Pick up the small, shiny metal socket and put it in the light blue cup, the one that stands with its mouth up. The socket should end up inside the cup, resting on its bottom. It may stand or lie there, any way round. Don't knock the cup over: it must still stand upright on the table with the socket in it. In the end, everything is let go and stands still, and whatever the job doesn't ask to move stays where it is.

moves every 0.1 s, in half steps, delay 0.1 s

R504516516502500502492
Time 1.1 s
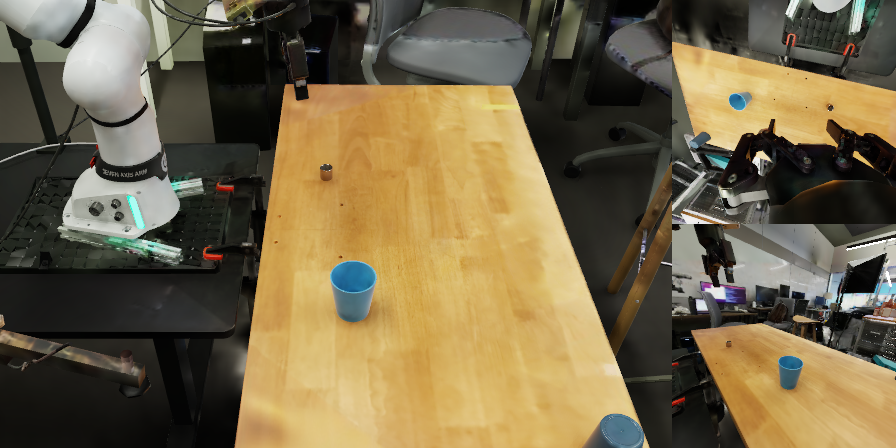C540 R483652521511598486480516597087e358565524

R509530533502500502492
R514548555505500503486
R518562570507502505493
R520566574509502505494
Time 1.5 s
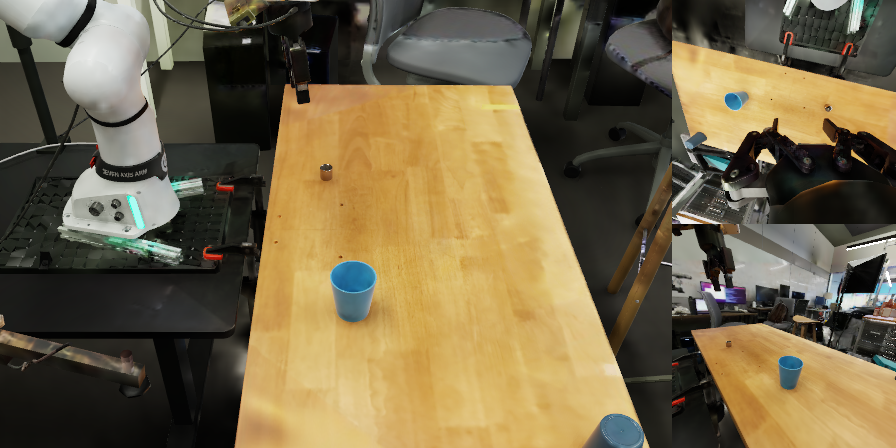C540 R484656526510599487479515597071e361563524

R523570576509504507493
R523570576509504507493
R523572578509504509494
R523574578511504509493
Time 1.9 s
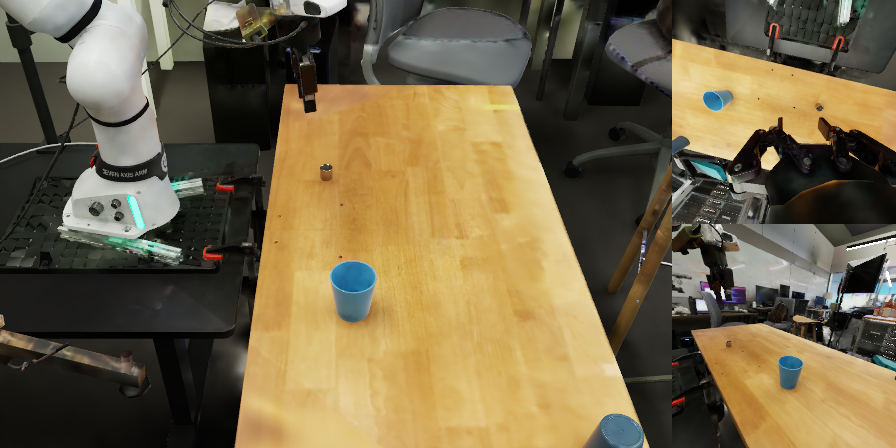C540 R486666535508599490479511597064e371558523

R523576578511504509492
R525576577511504509494
R525576575509504509500
R524576573509504509500
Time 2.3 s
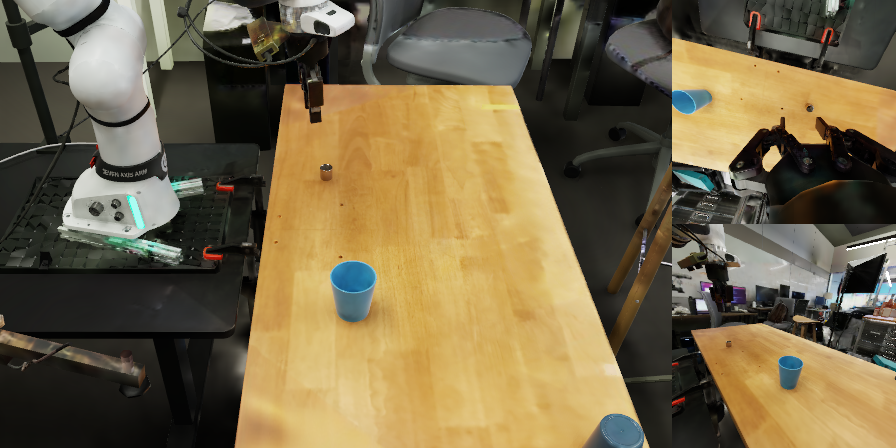C540 R488677545505600495478506597056e384554524

R526574569509504509500
R522556556507504507500
R520550546507504505500
R520542540505504503500
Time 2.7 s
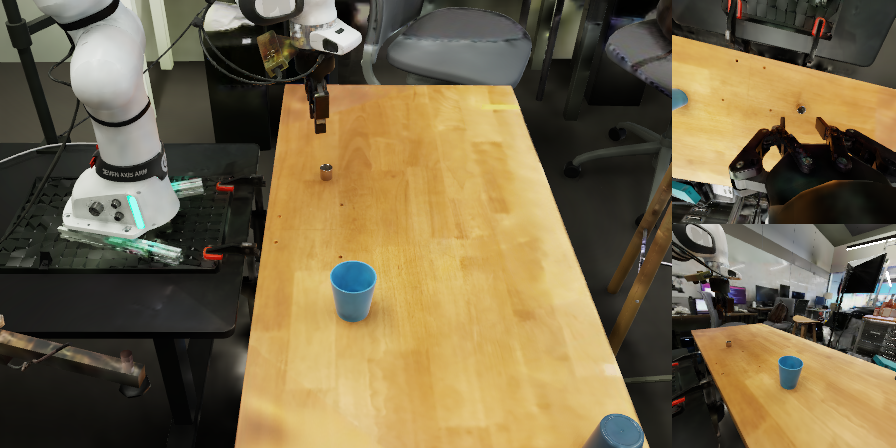C540 R490686551502600497478503598056e395552526

R517538536505504503500
R515534532505504503500
R514530530504504501500
R511522525
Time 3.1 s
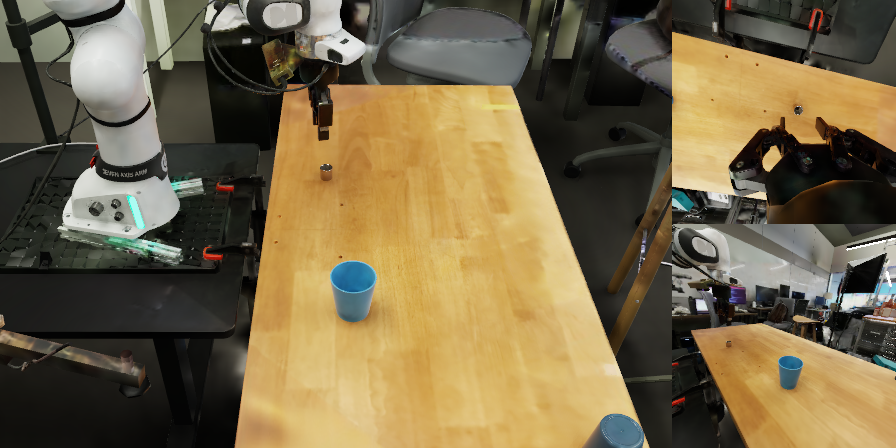C540 R491692554500600499478501598056e404552528

R511518523
R509516521
R509518519
R509518519
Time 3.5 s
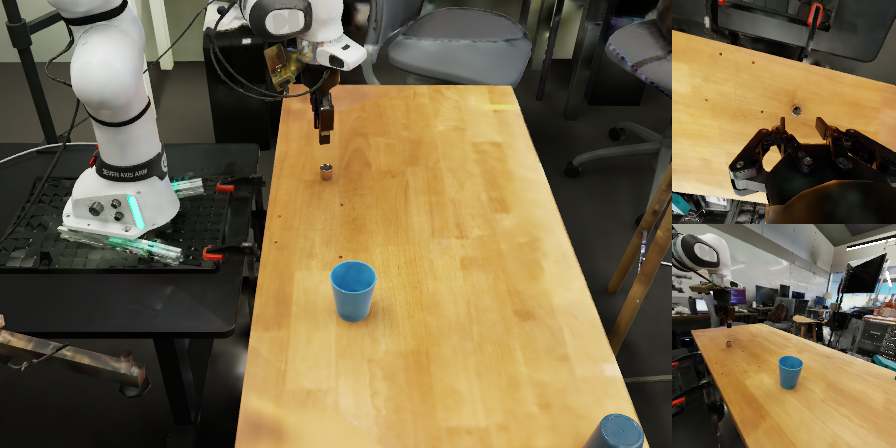C540 R491695555500600499478501598056e407552528

R508518517
R508512515
R510508513
R510502513
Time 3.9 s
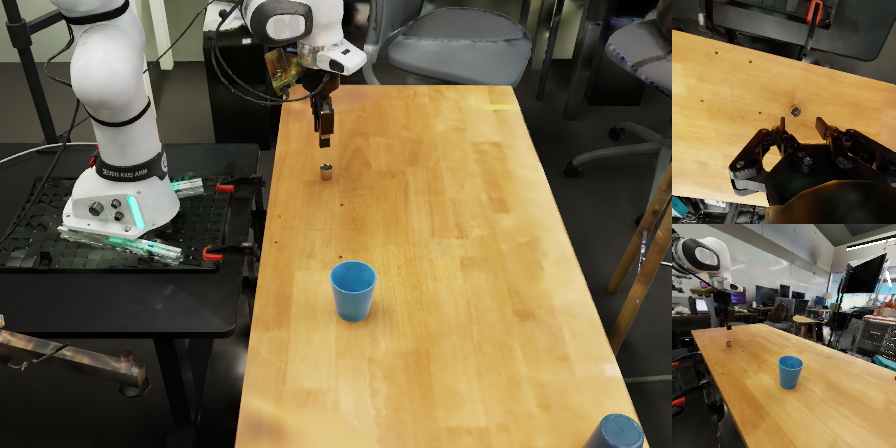C540 R491697556500600499479501598056e410552529

R510500513
R510500513
R508500511
R508500511
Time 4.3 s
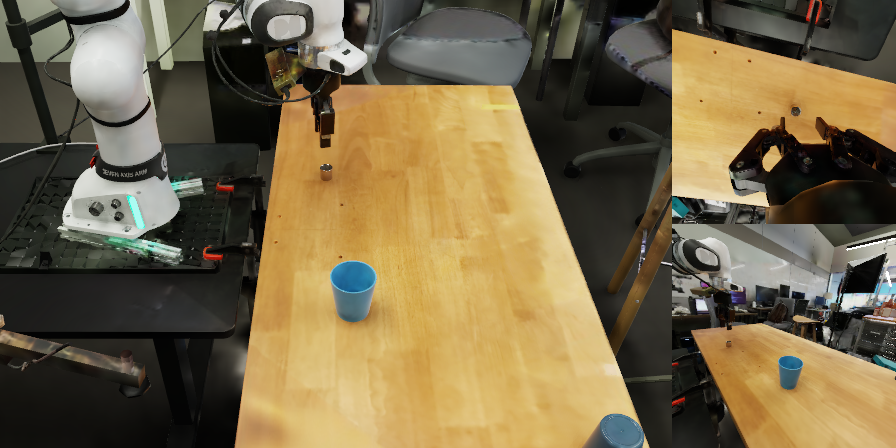C540 R492697557500600500479500598056e410552529

R505502507
R503502504
hold
hold
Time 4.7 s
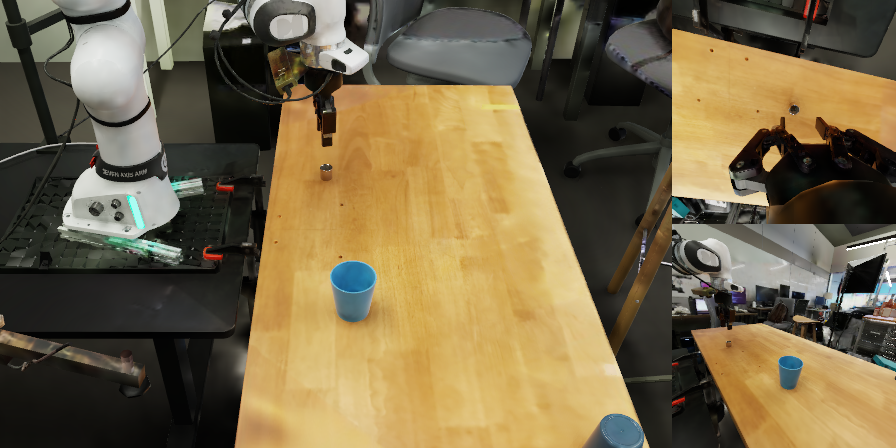C540 R492697558500600500480500598056e411552529

hold
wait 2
R500518500
R502540498
R500562498
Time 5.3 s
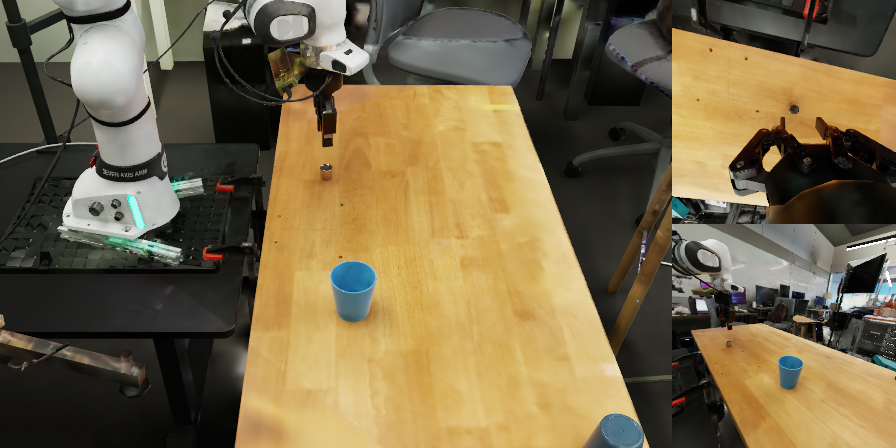C540 R493698558501600500480500598056e413553529

R497576494
R497576492
R499556490
R500546488
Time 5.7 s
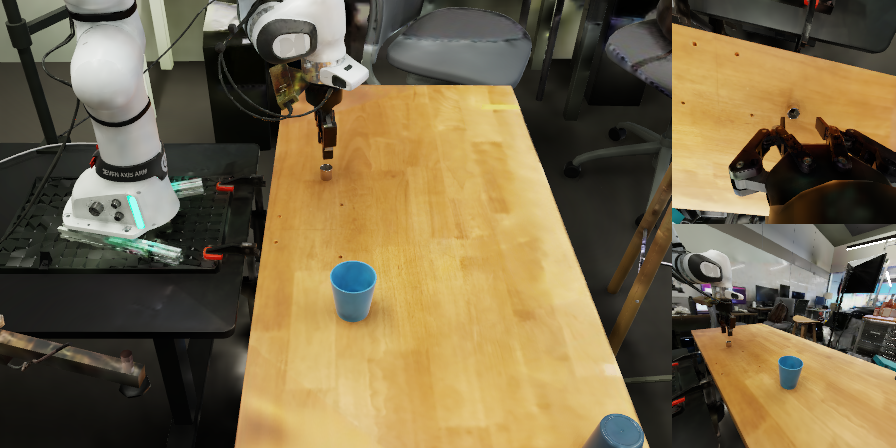C540 R492708559500600501480499598056e422555531

R504536485
R506532485
R506528485
R506524487
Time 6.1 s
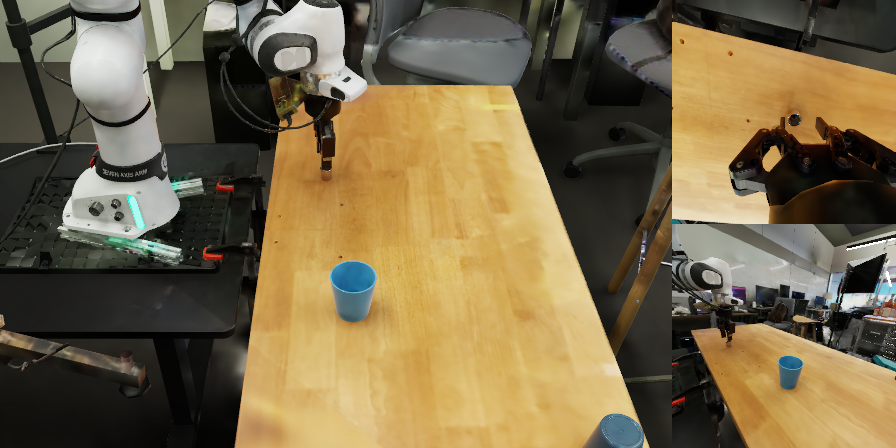C540 R492713559500600501480499598056e428556532

R508522487
R509522489
R507522489
R507520489
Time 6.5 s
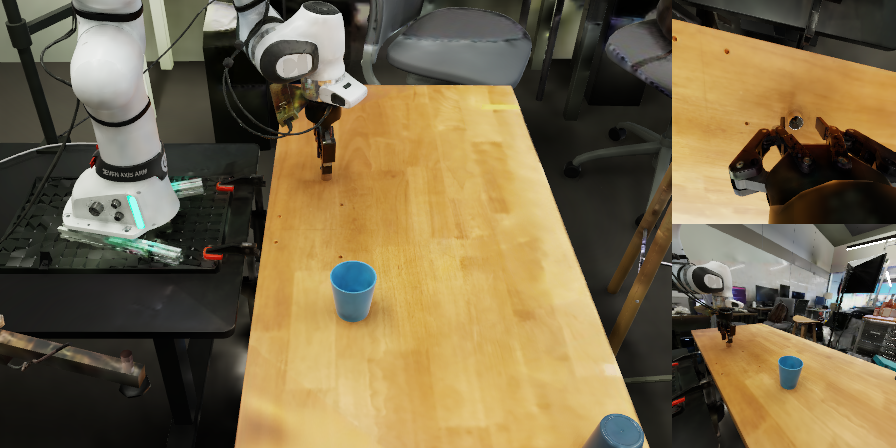C540 R492716559500600501480500598056e432558532

R505514489
R505508489
R505504489
R505502489
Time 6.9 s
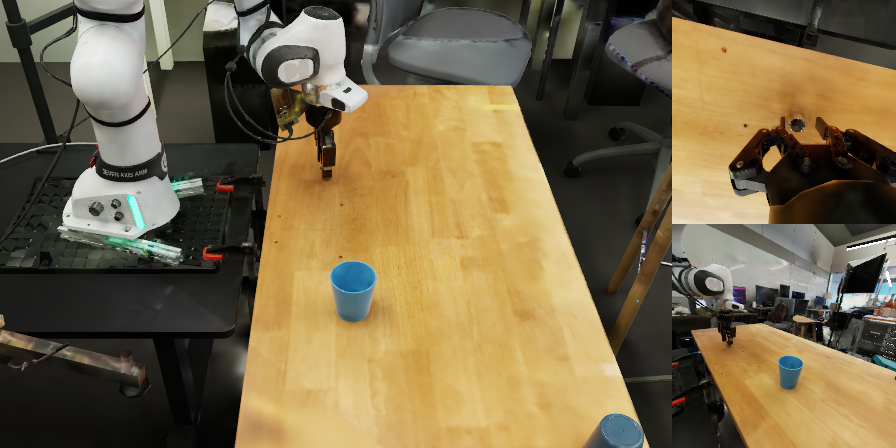C540 R492717559500600501480499598056e434558532

R505500489
R505500491
R503500495
hold
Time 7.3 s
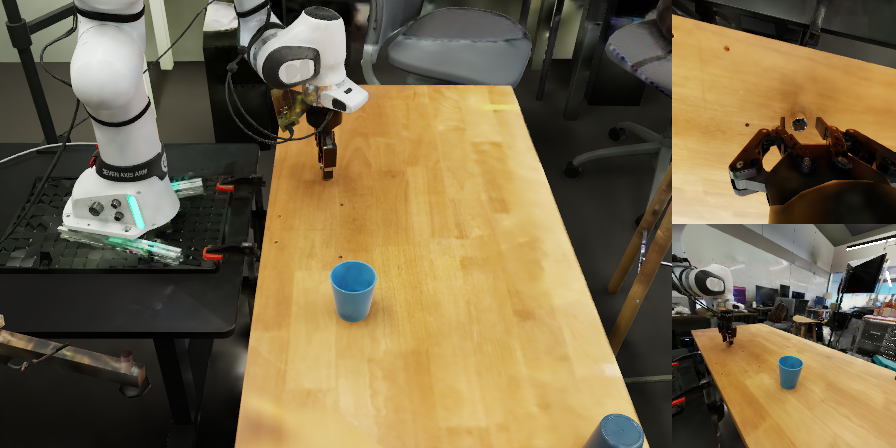C540 R493717558500600500480500598056e434558532

hold
hold
R500500498500500502460
R500500498500500502460
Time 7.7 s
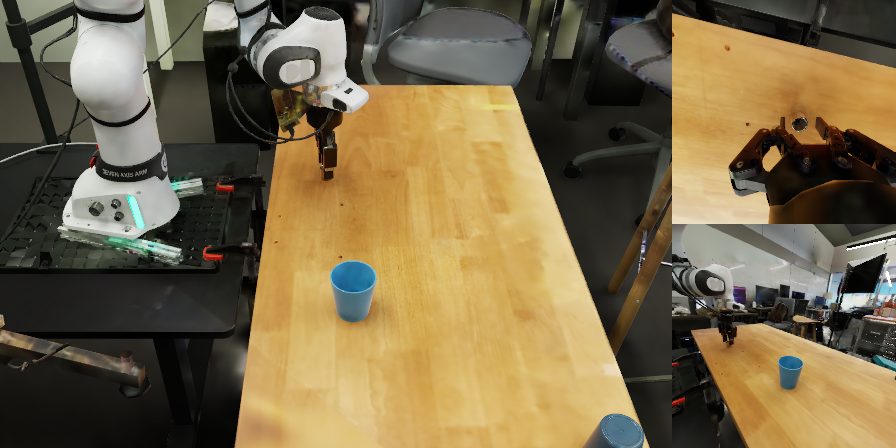C540 R493717557500600500480500598054e434559532

R500500498500500502460
R498500500500500502460
R496500503500498500465
R496500503500498502472
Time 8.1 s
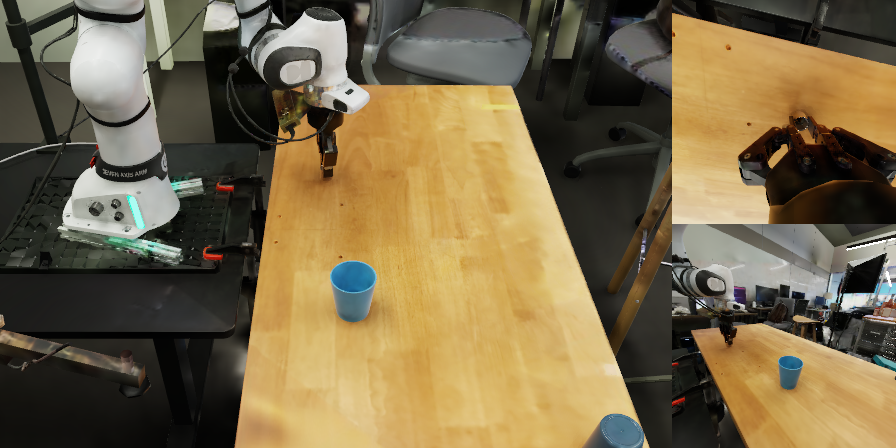C540 R493717557500600500481500598027e434559532

R496500503500498502473
R496500501500498502473
hold
hold
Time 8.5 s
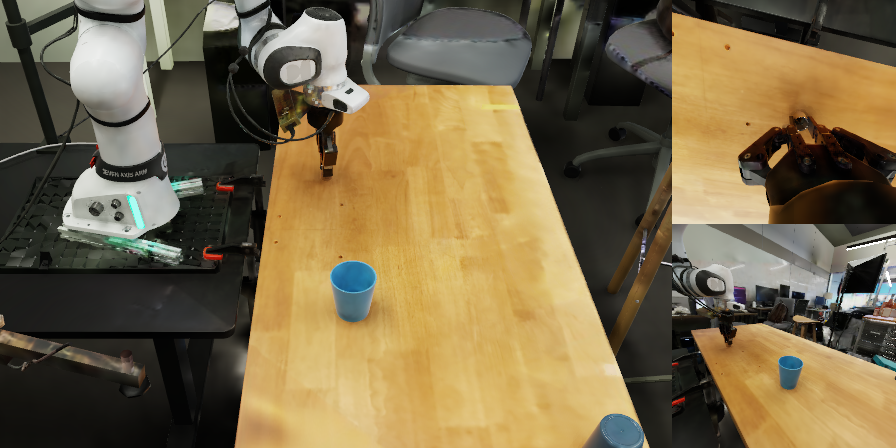C540 R493717557500600500480500598027e434559532

hold
hold
R499478496
R499456492
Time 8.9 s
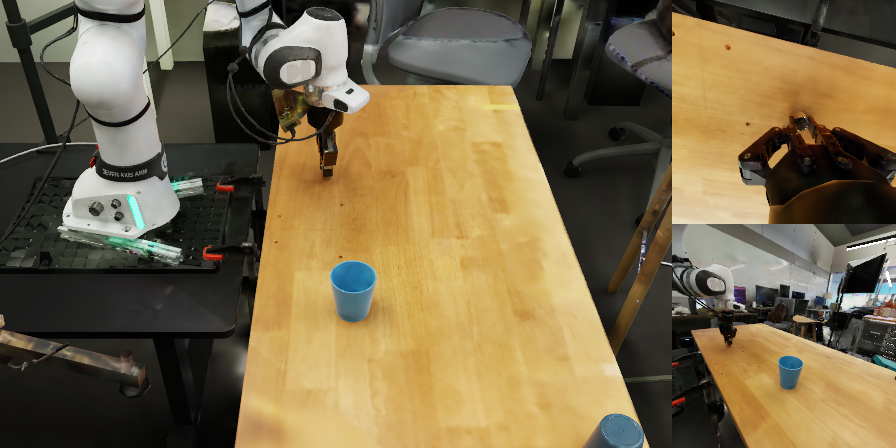C540 R493717557499600500480500598027e433558531

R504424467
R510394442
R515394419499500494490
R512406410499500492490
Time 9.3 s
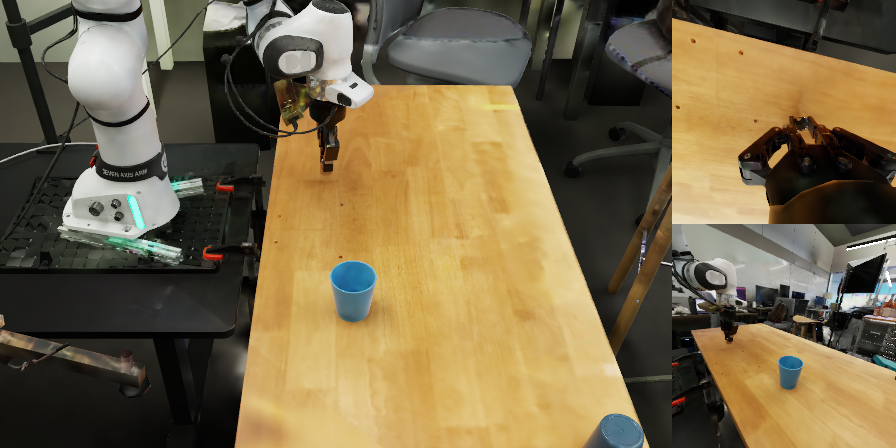C540 R494708552497600501480499598027e426556530

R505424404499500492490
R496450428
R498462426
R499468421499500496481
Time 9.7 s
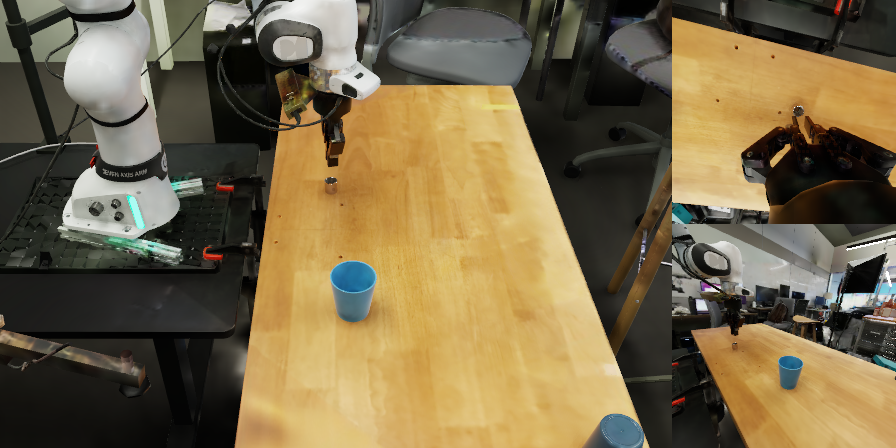C540 R496700540499600500479499598009e416553527

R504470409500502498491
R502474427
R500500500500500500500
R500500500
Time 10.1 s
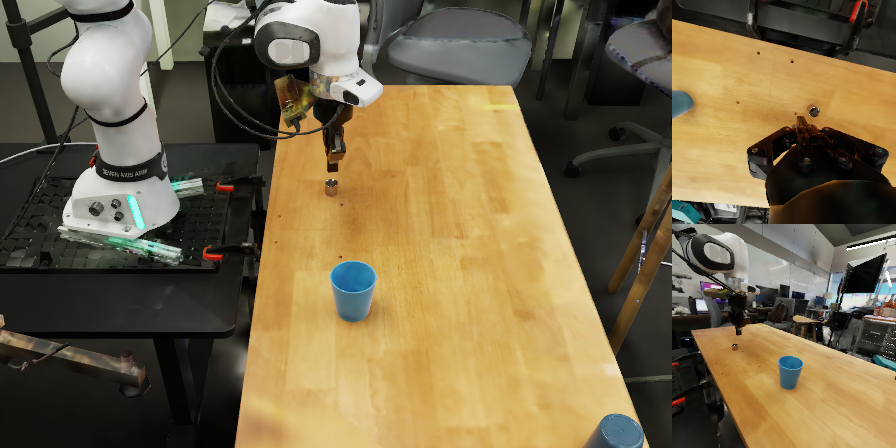C540 R497698530498600501480499598000e413552525

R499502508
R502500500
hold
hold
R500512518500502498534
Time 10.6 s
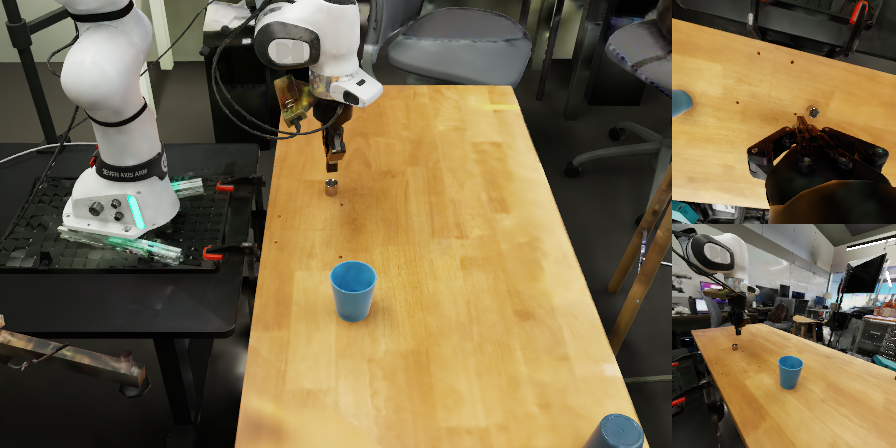C540 R497698531498600501479499598000e414553526

R501526538499502496534
R500548557499502496540
R501560564499504494540
R500564561499504494535
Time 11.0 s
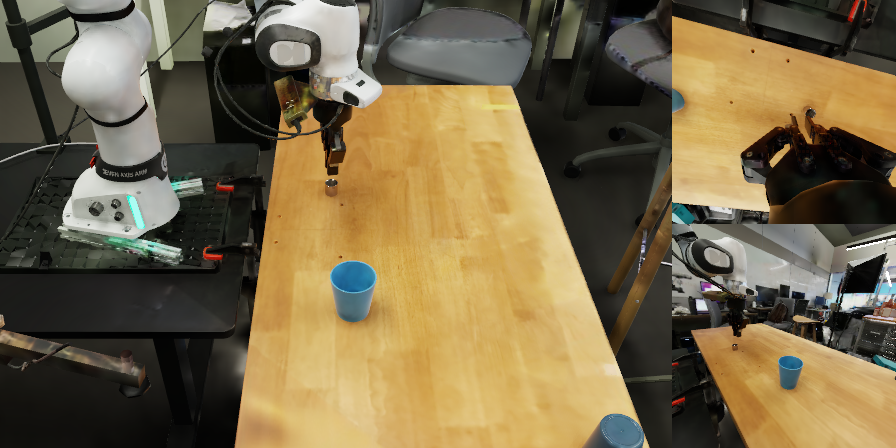C540 R496702537498600501478499598028e418553526

R500550542497504494526
R502544526497504494518
R506540517497504494509
R508536513499504494500
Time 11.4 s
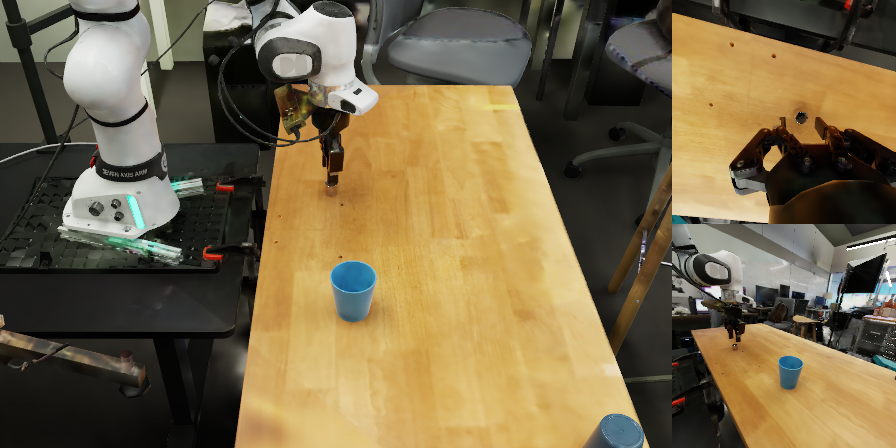C540 R495710541498600500479499598055e425555527

R508534515499504494500
R508530515
R508526513
R510522511
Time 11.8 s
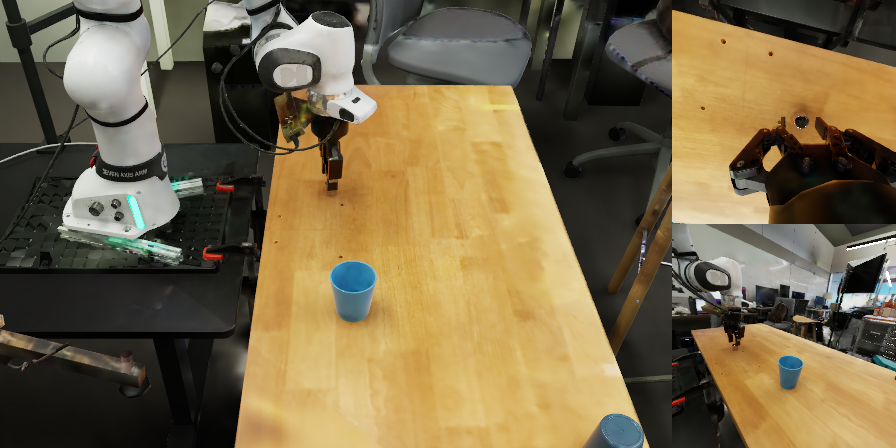C540 R495714542498600500479499598055e430557527

R511520509
R511520509
R513516506
R513510506
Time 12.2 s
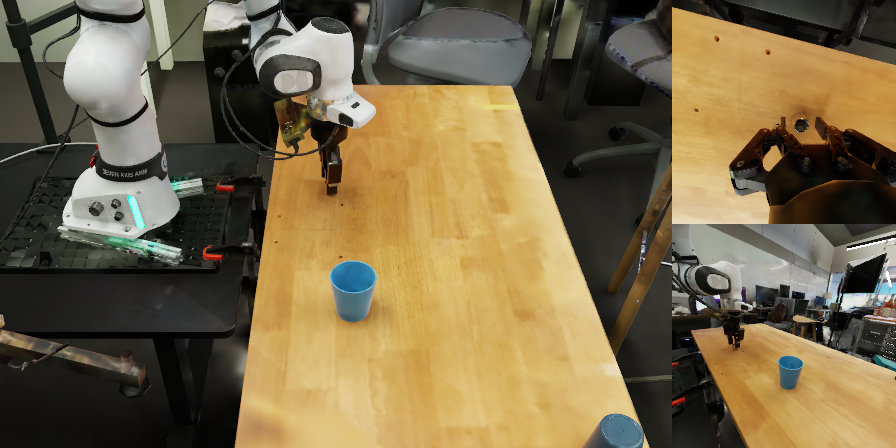C540 R495717543498600500479499598055e433558528

R513506506
R513502506
R511500505
R511500505
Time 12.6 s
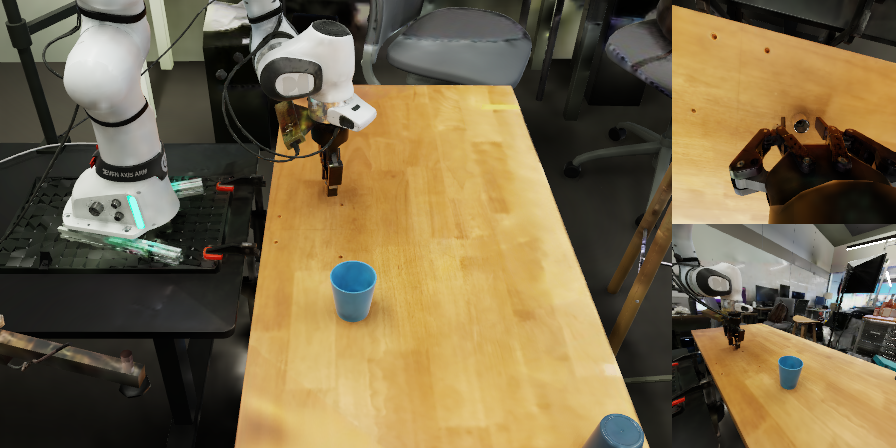C540 R495718543499600500479499598055e434558528

R507500505
R505500503
hold
hold
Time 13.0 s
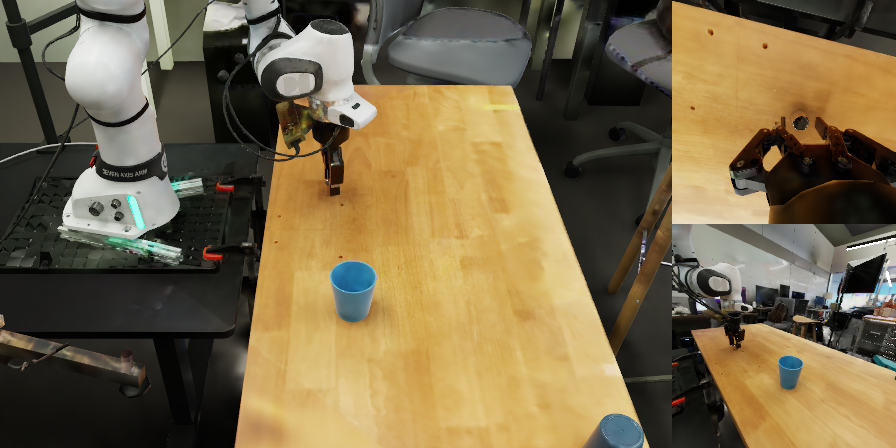C540 R496718544501600500480500598055e435558528

hold
hold
R496502501500498502489
R496504501500498502489
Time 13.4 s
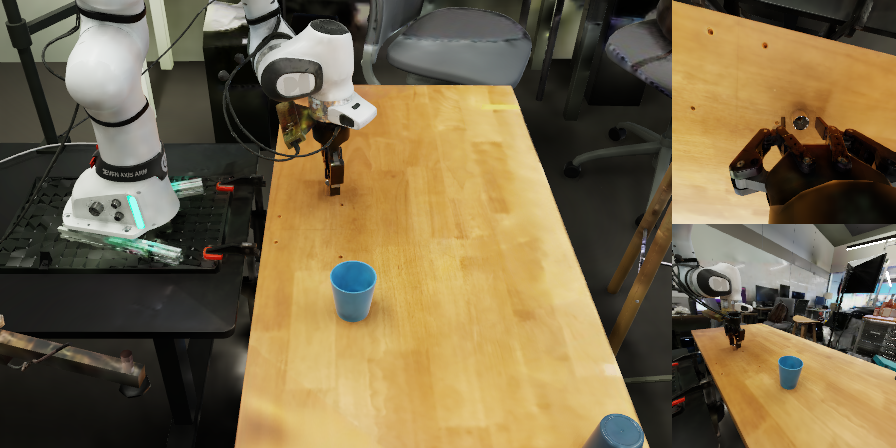C540 R496718543501600500481500598052e435558528

R496504499500498500460
R496502501500498500460
R498500500500500500460
R498500498500500500466
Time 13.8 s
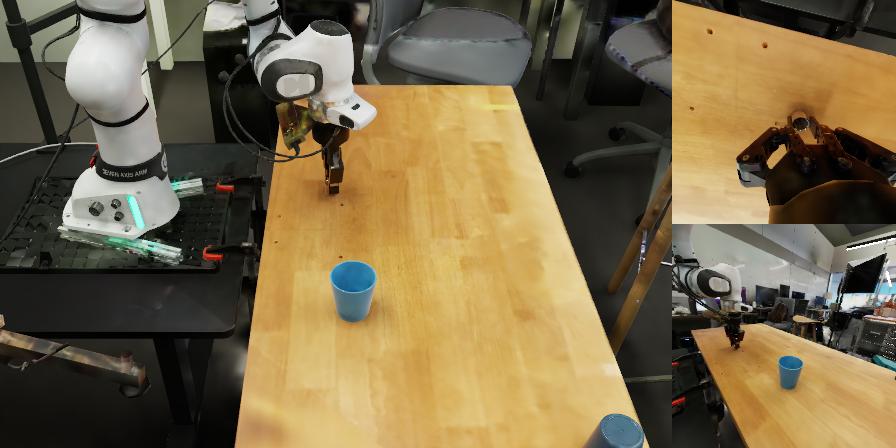C540 R496718543501600500480500598028e435559528

R498500498500500500472
R498500498500500500472
R498500498500500500472
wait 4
R499476496
R499454492
R502422467
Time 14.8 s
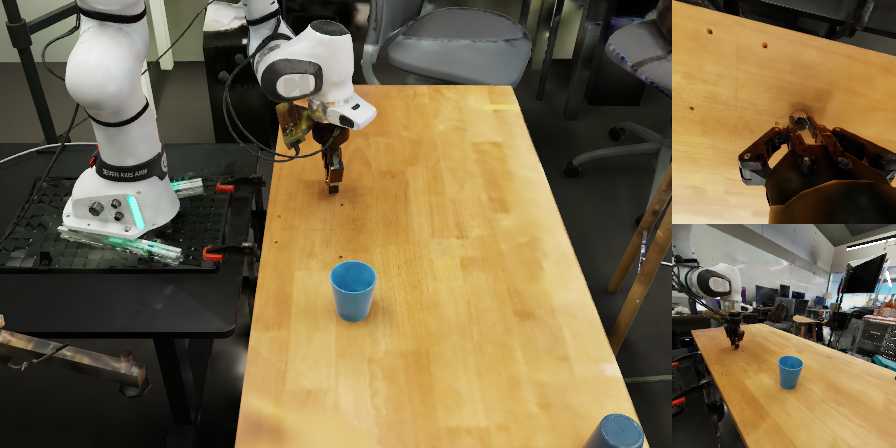C540 R497717543501600500481500598028e433558528

R501394445
R501392423
R498402411
R493420408
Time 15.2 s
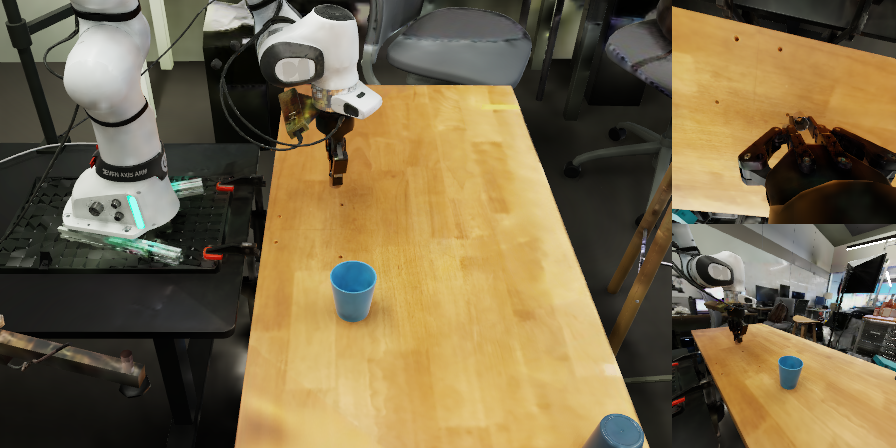C540 R499705535501600499481501598028e423555526

R489446435
R491458437
R495464432
R499464417
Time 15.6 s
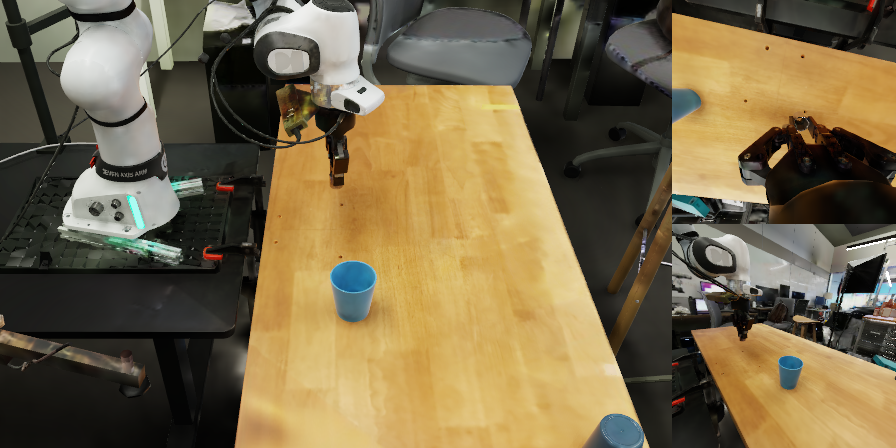C540 R499699524502600499481501598028e415553524

R499468436
R503468431
R506466428
R510466414
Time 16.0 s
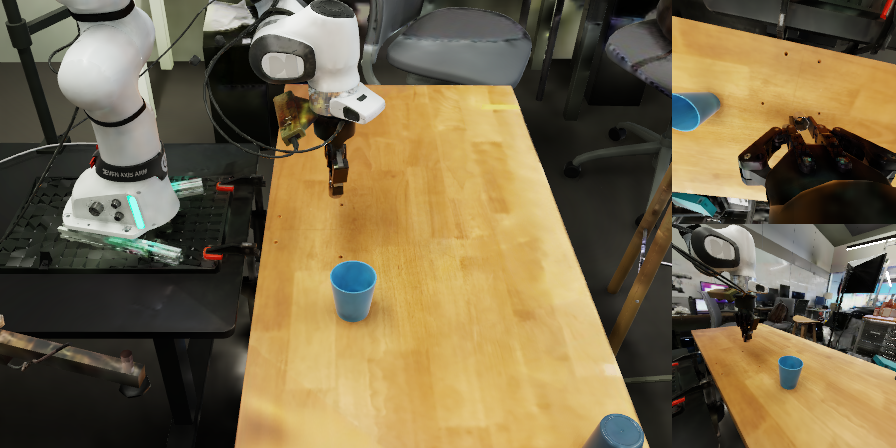C540 R499697514502600499482501598027e414552522

R509470432
R510472428
R510472424501494504490
R512472412501494504490
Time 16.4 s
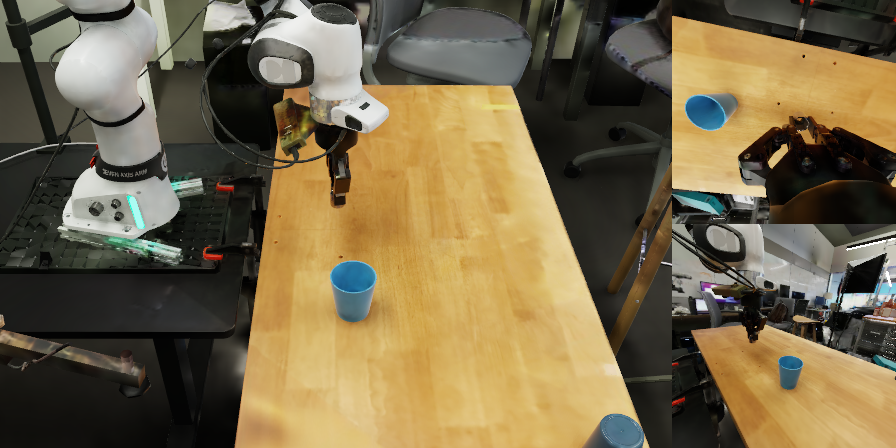C540 R500694502502600500482501598027e413552520

R510476428501496504490
R512482424
R513486419501494504490
R515488407501494504490
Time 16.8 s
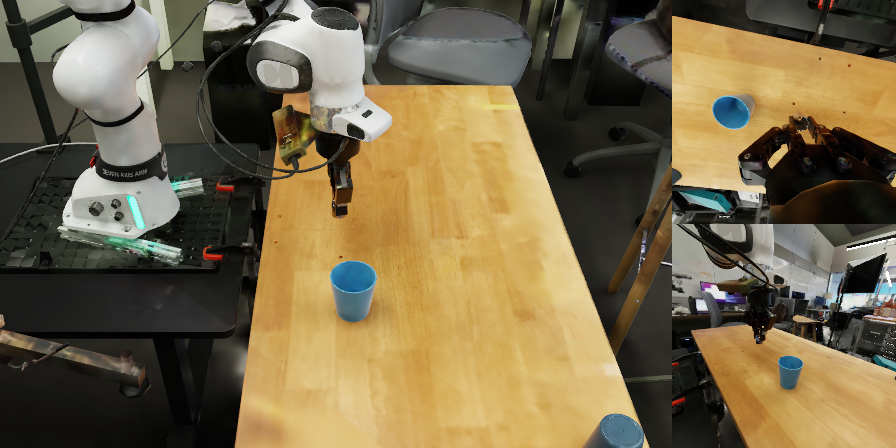C540 R501692491502600500482501598027e413553519

R512490426501494504490
R514492423501496506490
R515494421501496506490
R516496413503494506490
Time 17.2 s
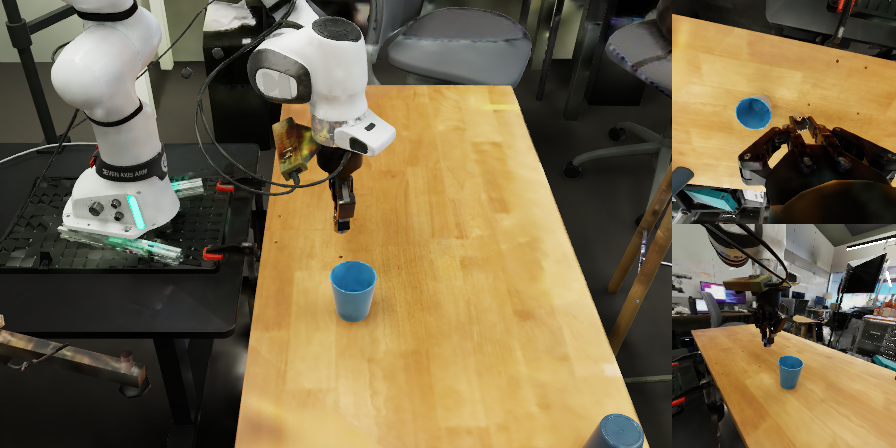C540 R503691480502600499482501598027e416553516

R514496427503494504490
R515500435503496504490
R515500447505496503490
R516500455505496503490
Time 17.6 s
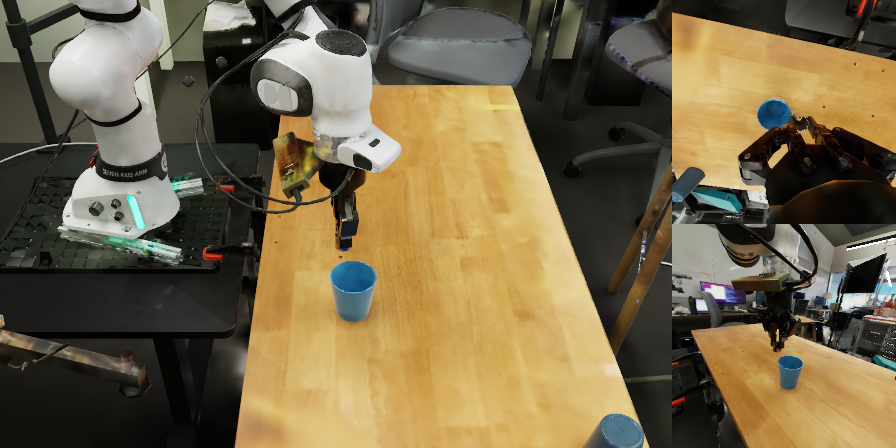C540 R503692469501600498482502598027e420554514

R515500460505496503490
R513498466504496501490
R513498476506498501490
R511496480506498501490
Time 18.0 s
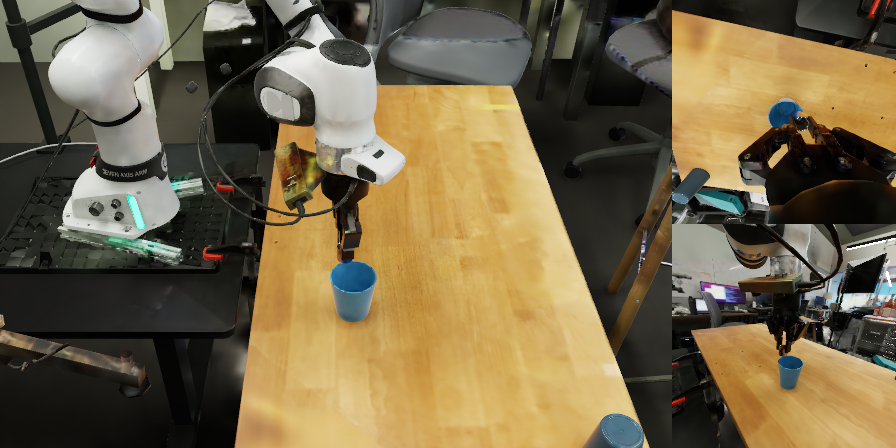C540 R504692464501600498481503598027e423555513

R512496482506498501490
R509496481506496501490
R509498481506496501490
R509498481506498501490
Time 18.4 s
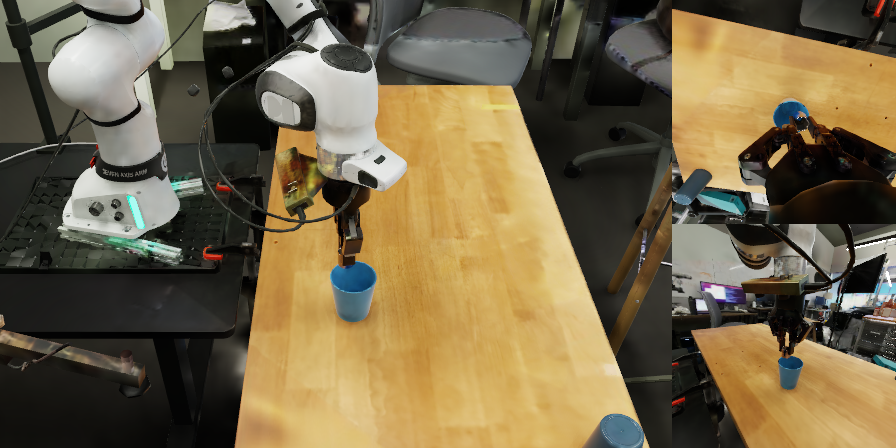C540 R504693461501600498481502598027e425556512

R510496486
R511494492
R510494497504496501490
R508492499504496501490
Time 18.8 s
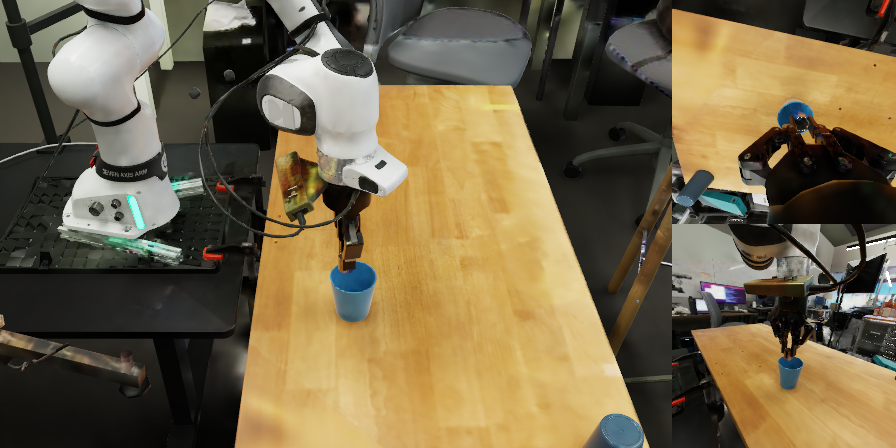C540 R505693460501600498482502598027e426556511

R508492499504496501490
R508494499
R506496499
hold
